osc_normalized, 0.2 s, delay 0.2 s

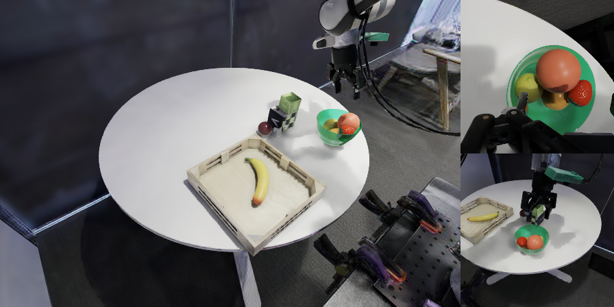R 530 -262 169, -36 -10 -93, -89 34 30, 86. Camera 216 478 597, 55 -44 -71, -61 -79 1

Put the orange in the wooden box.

[-0.052, -0.014, -0.139, 0.000, 0.000, 0.000, -0.96]
